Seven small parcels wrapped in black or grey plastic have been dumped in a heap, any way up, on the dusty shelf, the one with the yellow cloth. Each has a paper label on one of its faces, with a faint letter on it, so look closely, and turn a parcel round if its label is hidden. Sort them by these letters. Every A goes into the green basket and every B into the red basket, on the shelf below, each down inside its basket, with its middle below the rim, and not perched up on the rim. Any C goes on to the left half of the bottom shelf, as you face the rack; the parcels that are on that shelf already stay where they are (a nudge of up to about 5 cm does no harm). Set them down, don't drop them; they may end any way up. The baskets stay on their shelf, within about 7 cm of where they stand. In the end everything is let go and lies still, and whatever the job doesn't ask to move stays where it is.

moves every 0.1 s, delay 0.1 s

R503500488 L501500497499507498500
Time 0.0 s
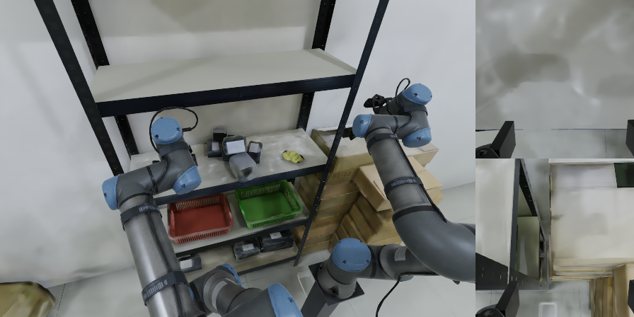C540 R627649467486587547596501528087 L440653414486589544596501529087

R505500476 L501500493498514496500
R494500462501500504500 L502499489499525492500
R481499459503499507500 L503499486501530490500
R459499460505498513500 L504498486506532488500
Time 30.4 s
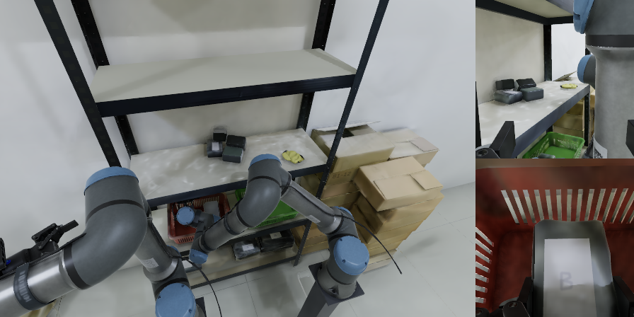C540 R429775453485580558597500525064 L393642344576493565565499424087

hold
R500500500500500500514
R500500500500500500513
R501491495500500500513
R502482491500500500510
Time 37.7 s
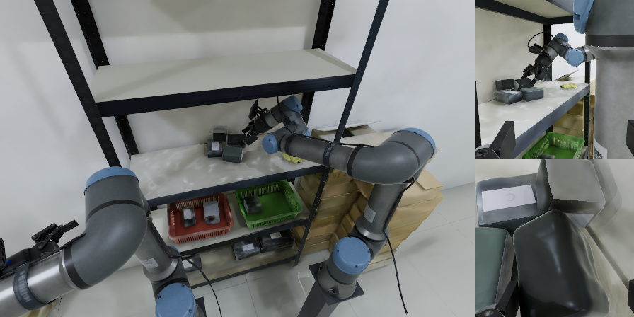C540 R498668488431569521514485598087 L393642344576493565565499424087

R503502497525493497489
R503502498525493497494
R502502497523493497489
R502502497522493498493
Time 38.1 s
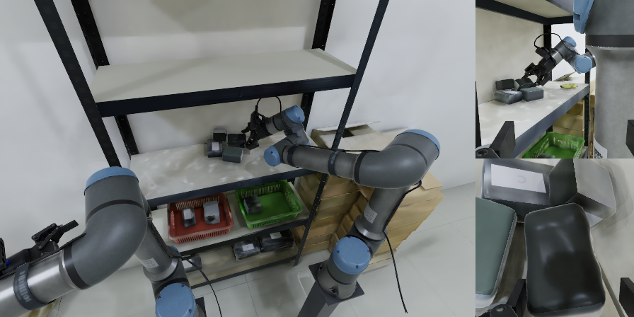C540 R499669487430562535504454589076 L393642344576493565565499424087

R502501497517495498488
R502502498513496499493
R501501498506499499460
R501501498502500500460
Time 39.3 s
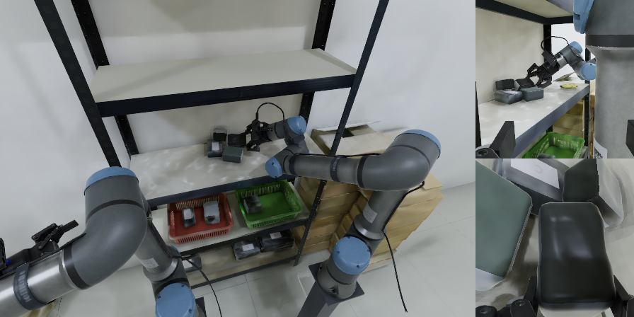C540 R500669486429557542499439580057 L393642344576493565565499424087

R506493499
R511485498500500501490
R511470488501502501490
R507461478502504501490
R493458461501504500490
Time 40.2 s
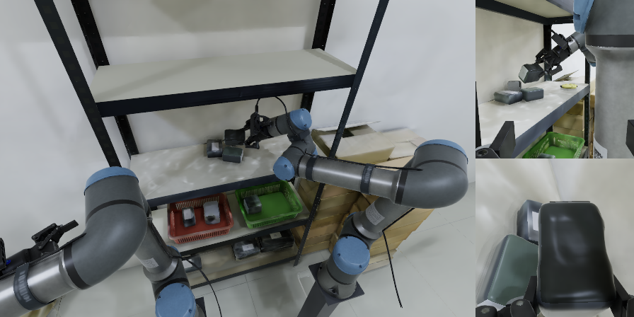C540 R494649463430558542500441581057 L393642344576493565565499424087

R460479444498496499490
R460481444498496498490
R459482444498496499490
R459482444498496498490
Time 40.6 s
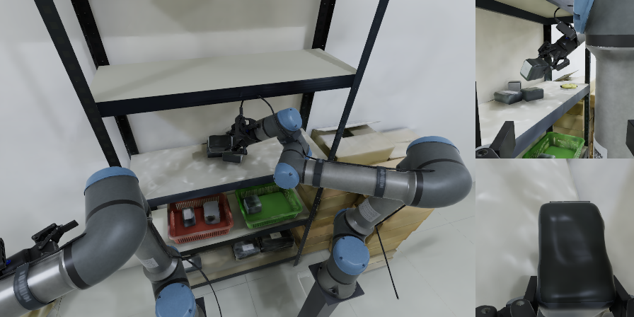C540 R480643442430561537494444582057 L393642344576493565565499424087

R459483444498496499490
R460482443499496498490
R460484444499497498490
R462484446
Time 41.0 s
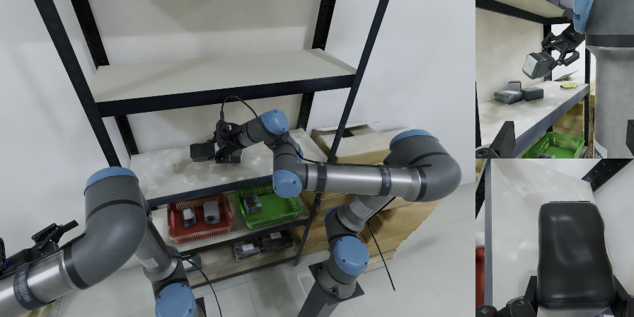C540 R465637421430564532488445583057 L393642344576493565565499424087

R463485449499498499490
R471488459
R478490470
R489495485
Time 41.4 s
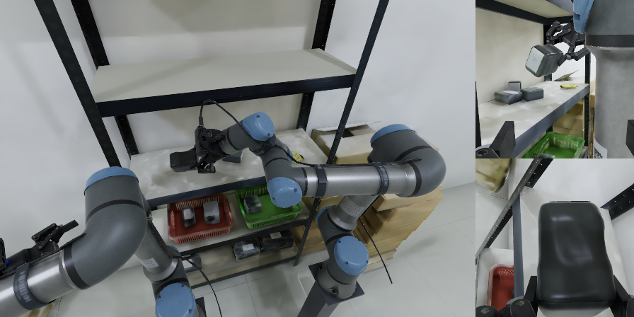C540 R454632405430565530486446583057 L393642344576493565565499424087

R495497494
hold
hold
R507512499499500499490
R514525498497500497490
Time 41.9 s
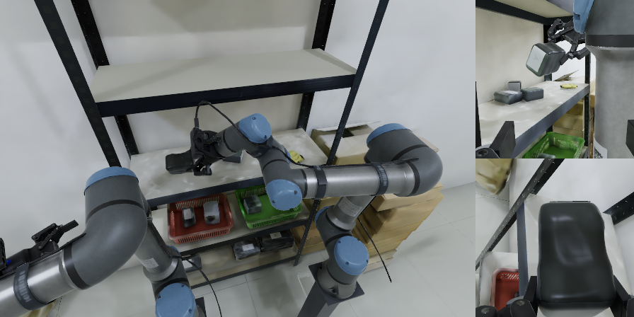C540 R454632403430565530486446583057 L393642344576493565565499424087

R525545497495501494490
R531555496493501493490
R537565496493502493490
R538566496493502493490
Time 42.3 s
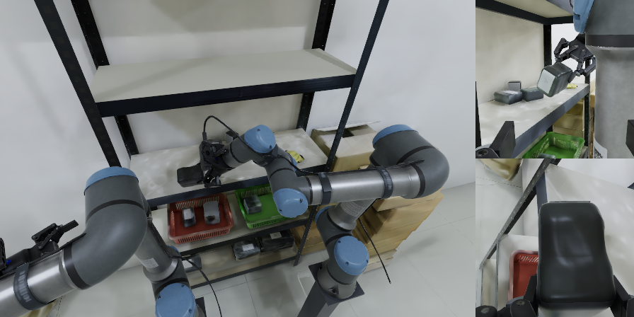C540 R464652402436573526483454587057 L393642344576493565565499424087

R538566499495504493490
R538566500495504492490
R538566505497505493490
R538565509499506493490
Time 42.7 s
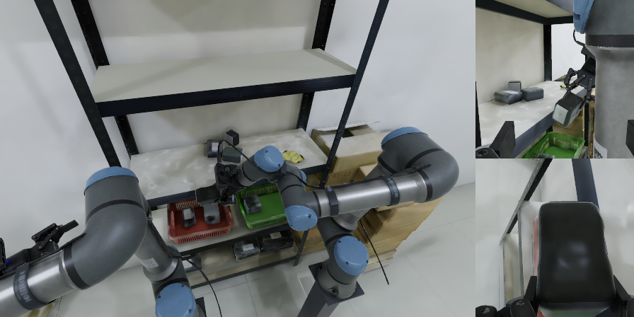C540 R478676402445580524483461591057 L393642344576493565565499424087

R538564516502508494490
R537563519504508494490
R537562523507508494490
R538561525508508493490
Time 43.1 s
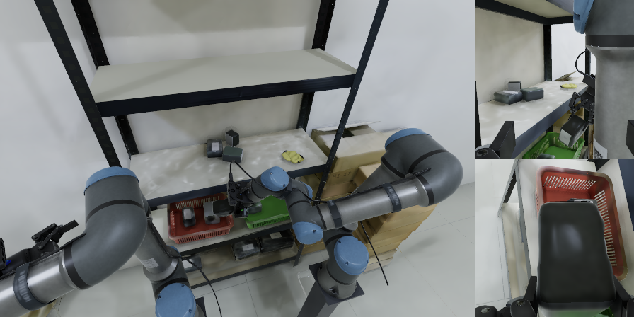C540 R492700409455583533489458590057 L393642344576493565565499424087

R539560530509508492490
R539558532510507491490
R540553538511507490490
R540550542512506489490
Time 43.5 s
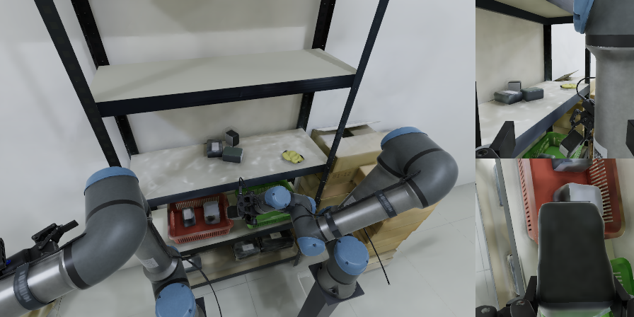C540 R506721421467582547492448585057 L393642344576493565565499424087

R541545548511507488490
R542542551510508488490
R543537554507514493490
R544534554504518498490
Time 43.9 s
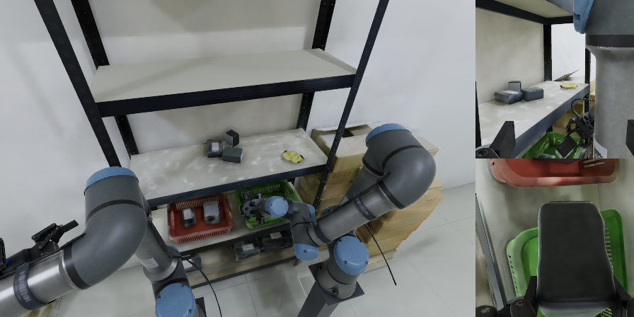C540 R521737440484578560493438578057 L393642344576493565565499424087

R543529553501525508490
R541526551500529516490
R537523546499531523490
R534521541499530525490
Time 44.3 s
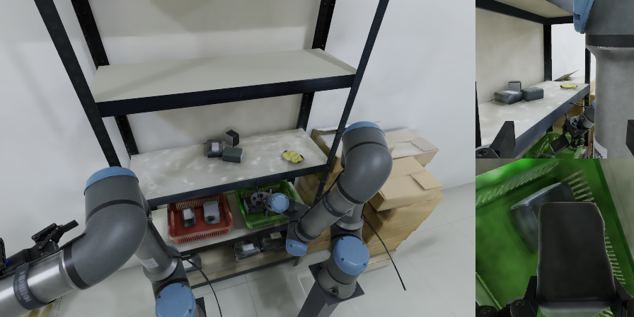C540 R536747459493576564531440574057 L393642344576493565565499424087

R531521537498529527490
R528523536497528528490
R526526535497526529490
R524527535497525530490
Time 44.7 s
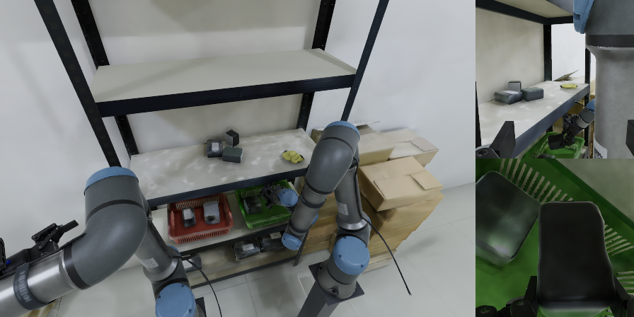C540 R546755473489576564573462557057 L393642344576493565565499424087

R521526532498522528490
R518525529499520526490
R514523523500515520490
R512523519500512517490
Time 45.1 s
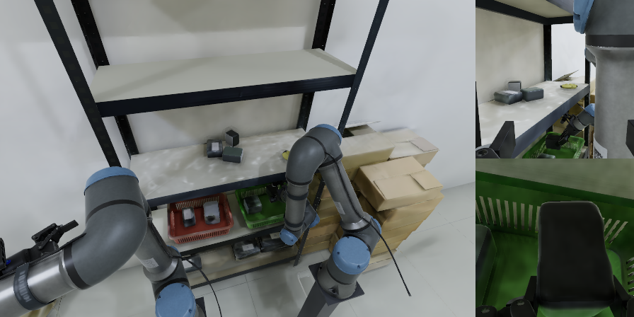C540 R553765484482572567593492535057 L393642344576493565565499424087

R506521511500506510490
R503521506500503505490
R500517501
R501514501
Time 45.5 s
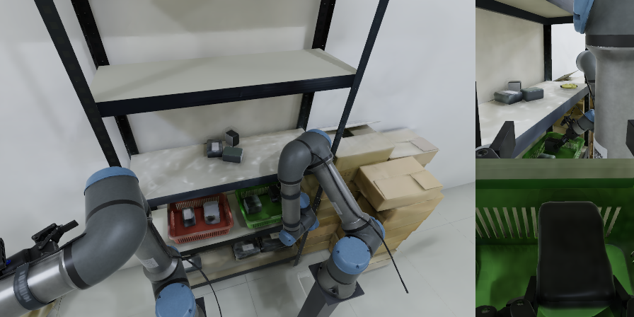C540 R554772487479570568595500530057 L393642344576493565565499424087

R500508500
R500503500
hold
hold
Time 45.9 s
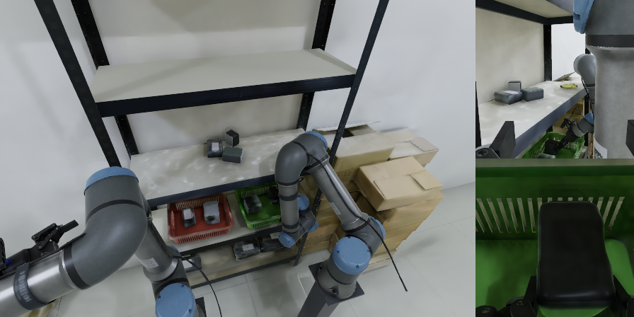C540 R555774487479571568596500530057 L393642344576493565565499424087

R500499500500500500517
R500499499500500500517
R501491494500500500517
R503483489500500500514
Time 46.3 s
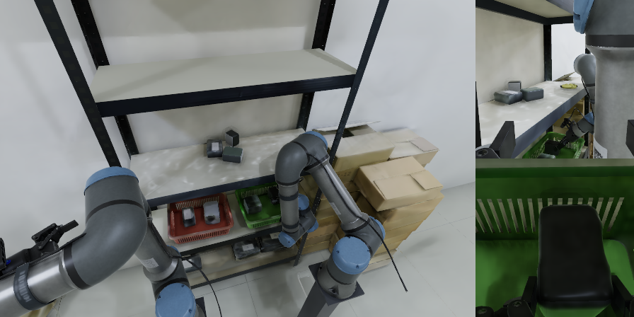C540 R555773486479571568596500530073 L393642344576493565565499424087

R502474477497503496500
R501473468494506492500
R495474463493509488500
R492478464494509487500
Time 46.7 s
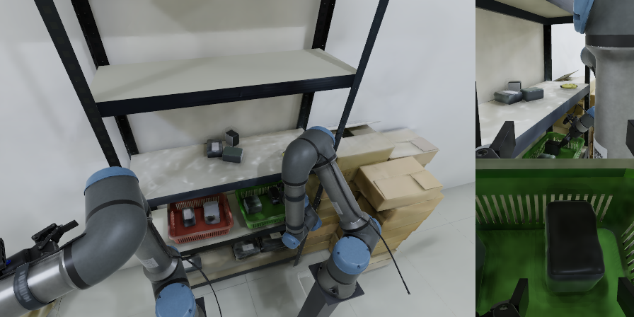C540 R555764476490576564597493524073 L393642344576493565565499424087

R489480465496509486500
R489480466498507486500
R488480466501505487500
R488479465502503487500
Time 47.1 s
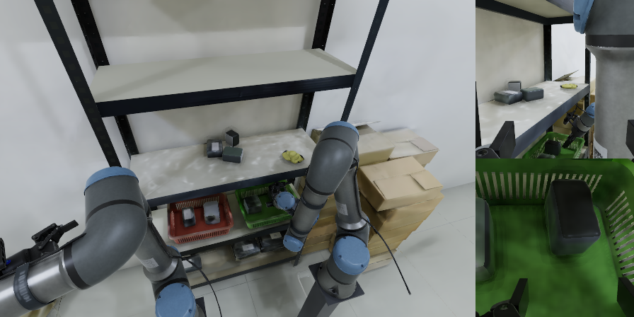C540 R551757463510578562596476515073 L393642344576493565565499424087

R488475462505501488500
R487471461506499488500
R484462460507496493500
R483455460506493497500
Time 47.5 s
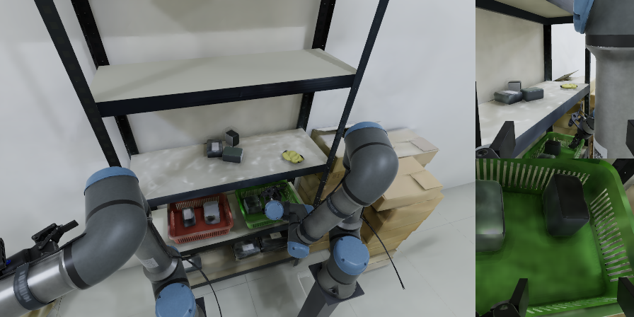C540 R547747448521571567591461513073 L393642344576493565565499424087

R479444464501493504500
R478438468495493508500
R478432474488497513500
R480431478485498514500
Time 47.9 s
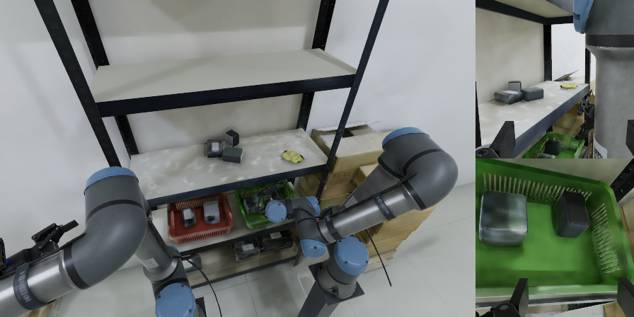C540 R540725436509575565593470522073 L393642344576493565565499424087

R482430482483501515500
R484429483483501515500
R484428487483500515500
R484427490484499515500
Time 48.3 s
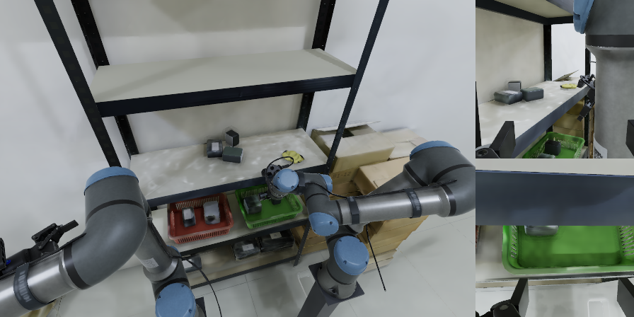C540 R533699429494588547596493526073 L393642344576493565565499424087

R481429501488497515500
R479431510492496514500
R474443532499491512500
R471454547505488511500
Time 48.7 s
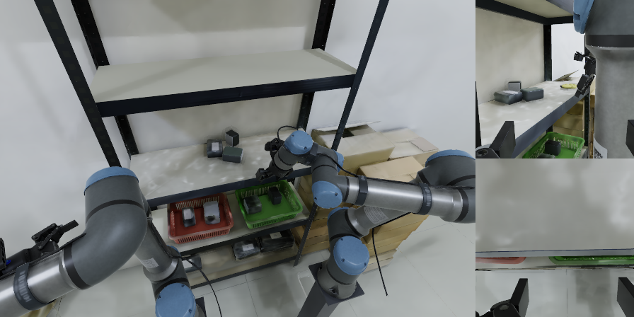C540 R525673433475590535594514531073 L393642344576493565565499424087

R469468561511484509500
R469474564514483508500
R470480567518482506500
R470482568520483506500
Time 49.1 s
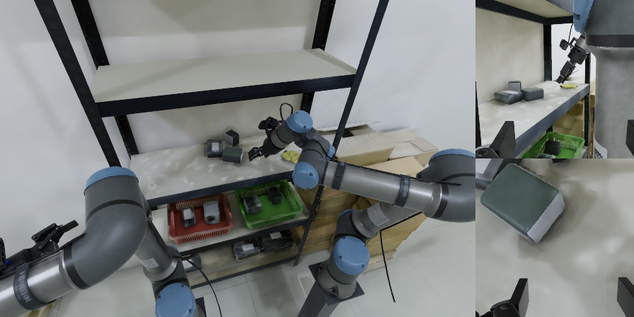C540 R513663456457580542583517553073 L393642344576493565565499424087

R472484566521483505500
R473484564521483504500
R479487551518487502500
R484490539515490501500
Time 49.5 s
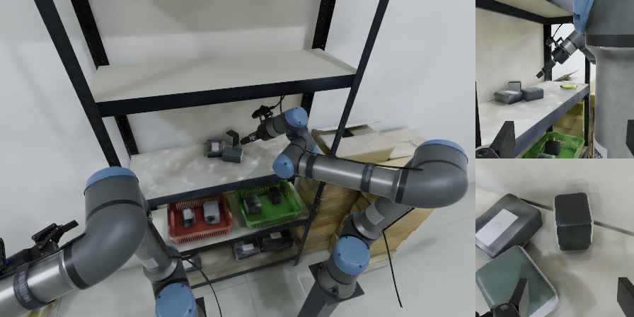C540 R503658479443565551569504572073 L393642344576493565565499424087

R492495519508495500500
R497498508503498500500
hold
hold
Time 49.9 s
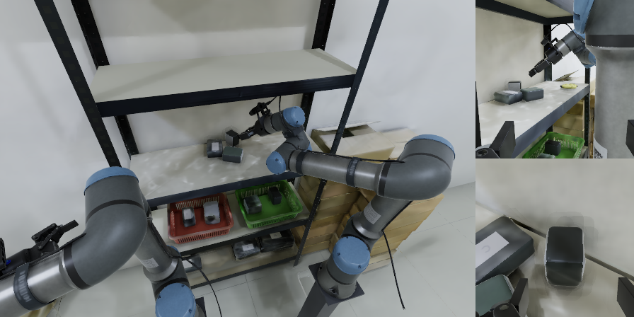C540 R501657483441561553566500575073 L393642344576493565565499424087

hold
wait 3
R493507505500501500500
R485514510500502500500
R479520516500503500500
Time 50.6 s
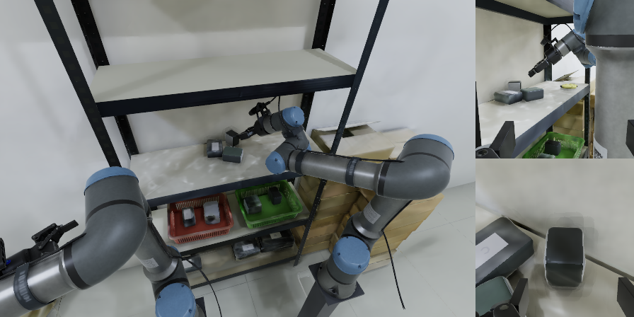C540 R499658485441561553567500574073 L393642344576493565565499424087

R478521517
R481519517
R484517515
R488513512
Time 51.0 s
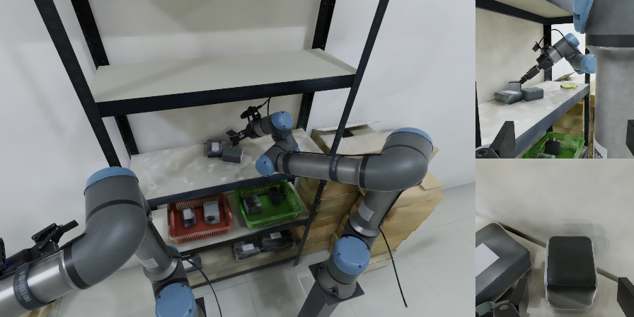C540 R492665491442561554569500573073 L393642344576493565565499424087

R490512510
R492509508
R494508507
R496504504500501500460
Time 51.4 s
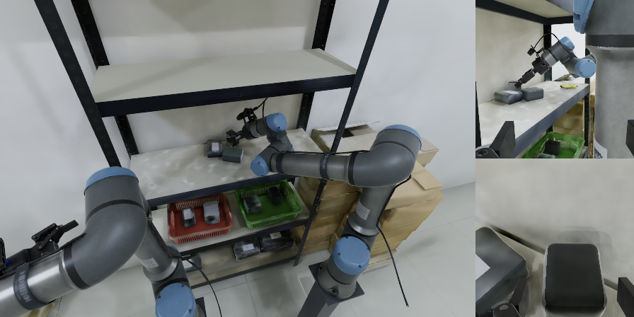C540 R489669494442561554569500573073 L393642344576493565565499424087

R499502502500501500460
R500500501500500500460
R500501500500500500460
R500501500500500500460
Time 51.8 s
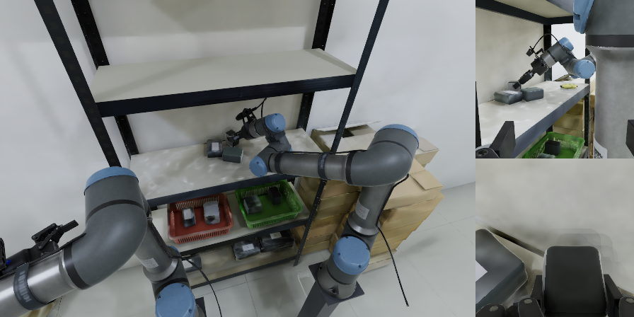C540 R488669494443561555569500572048 L393642344576493565565499424087

R500501500500500500460
R500501500500500500460
hold
hold
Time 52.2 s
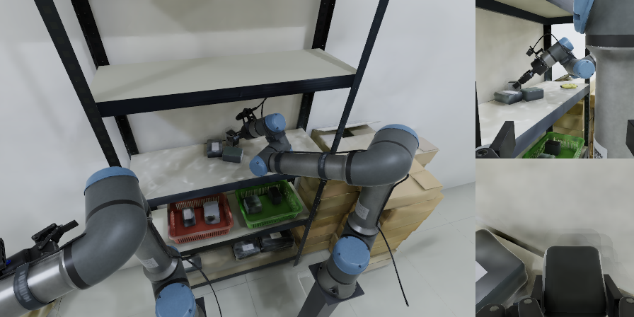C540 R488669494443561555569500572048 L393642344576493565565499424087

hold
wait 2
R503493495
R506486489
R506473479499501505490
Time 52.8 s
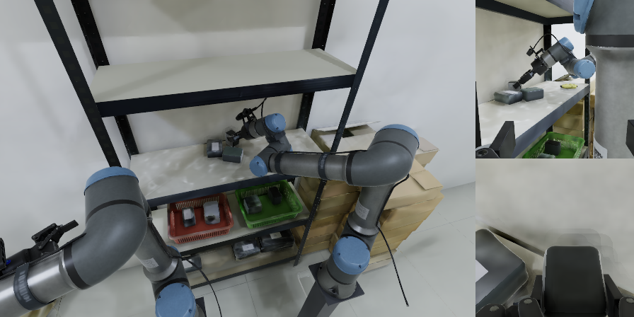C540 R489667493443561555569500572048 L393642344576493565565499424087

R504465474499502509490
R497462460494503515490
R492464450489503518490
R487477438482502519490
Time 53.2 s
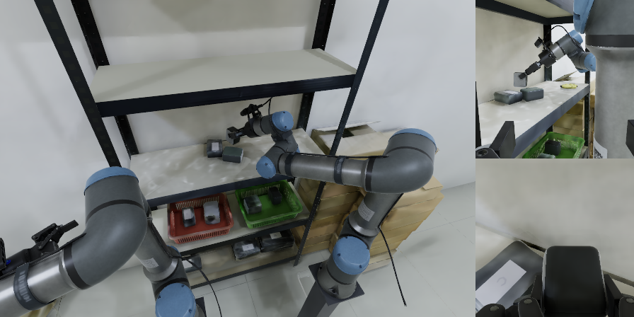C540 R489655479435555553570516569048 L393642344576493565565499424087

R486488434479501517490
R485501428475501515490
R485506425473501513490
R485512424471500511490
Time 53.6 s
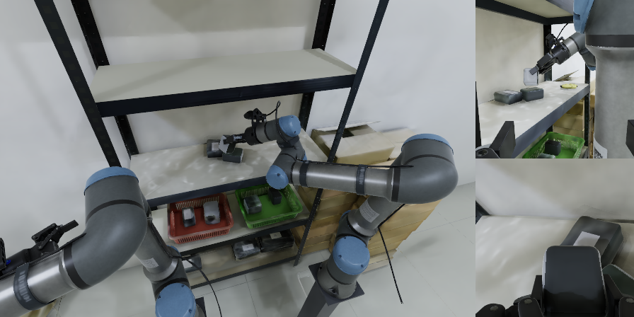C540 R484653454425555537565549558048 L393642344576493565565499424087

R486515424471500508490
R486520426472500505490
R487523426474501502490
R487534433479501498490
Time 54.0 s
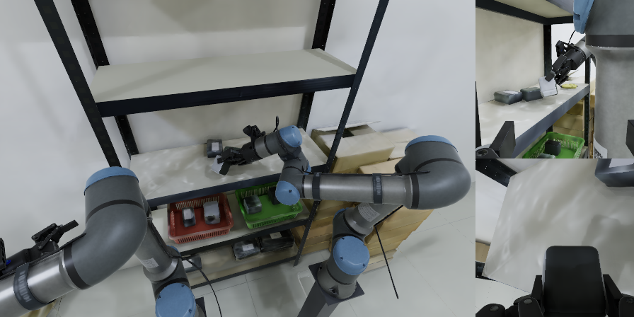C540 R479660426421559517561571535048 L393642344576493565565499424087

R487542437483501494490
R485557455494502489490
R483565467502503486490
R481572487512504484490
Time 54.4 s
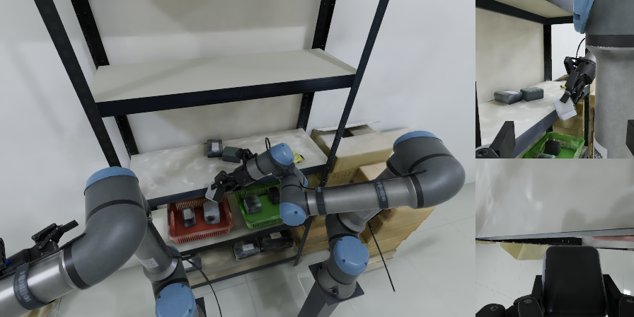C540 R473680407429570511570567526048 L393642344576493565565499424087

R481573497517504483490
R480573512523506483490
R480571519526508483490
R479568528528510484490
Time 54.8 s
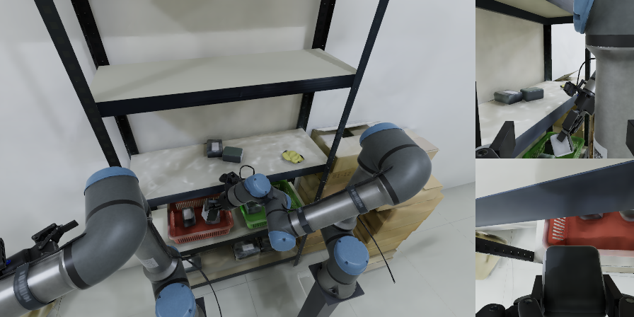C540 R466707409447577536584542534048 L393642344576493565565499424087

R479565530529510484490
R478560532527509486490
R479557532526508487490
R478553535518507489490
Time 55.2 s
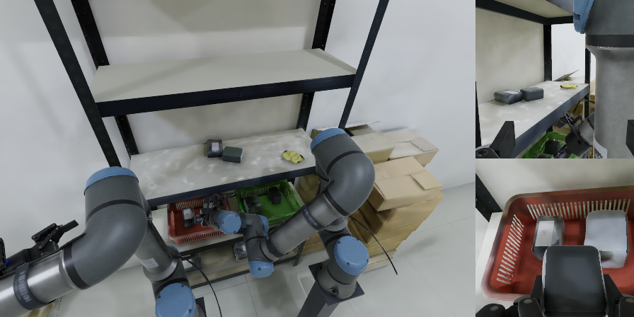C540 R458730421467566567593513534048 L393642344576493565565499424087

R477551536512507490490
R476548537498507493490
R476548536489507495490
R482545526479505496490
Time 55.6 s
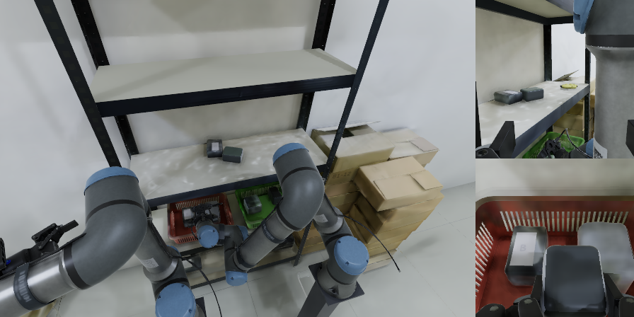C540 R450749434480567572597502526048 L393642344576493565565499424087

R487543515476503495490
R496537504478501494490
R501534501483499494490
R503528499491499496490
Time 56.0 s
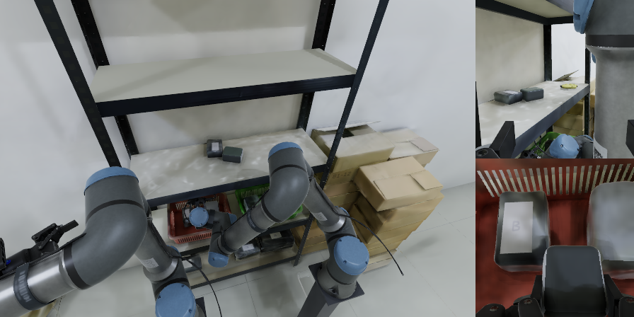C540 R447763437487585551597501523048 L393642344576493565565499424087

R501524500497499498490
R498517500
R498514501
R499507500
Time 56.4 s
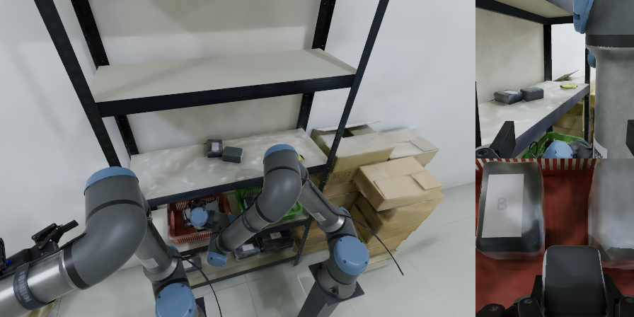C540 R448771437488587549597500524048 L393642344576493565565499424087

R499502500
hold
hold
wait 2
R499499500500500500514
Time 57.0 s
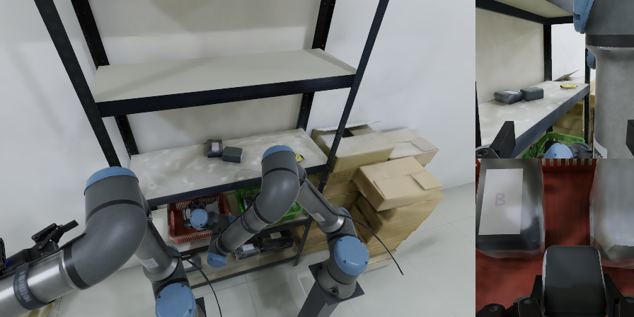C540 R448772437488586549597500524048 L393642344576493565565499424087

R499498500500500500513
R500490496500500500513
R502481493500500500510
R512467485505500500500
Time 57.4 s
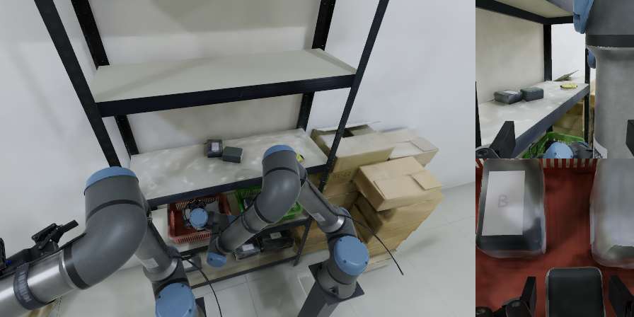C540 R447769436488586549597500524061 L393642344576493565565499424087

R521459480511500499500
R532450473516498498500
R538447471518496496500
R540443472513496498526
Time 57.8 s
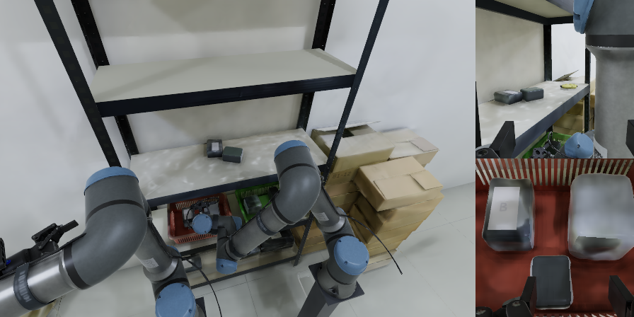C540 R458752427489577563596493525061 L393642344576493565565499424087

R538441474507496500526
R536439480497498504525
R535437483490498505513
R533435488483499507500
